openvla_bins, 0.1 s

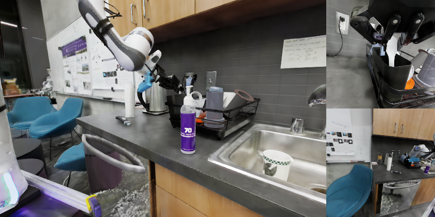R 78 -89 761, 80 51 32, 42 -8 -91, 31. Camera 240, -3 -98 -19

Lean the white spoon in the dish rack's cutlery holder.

128 128 128 128 128 128 0
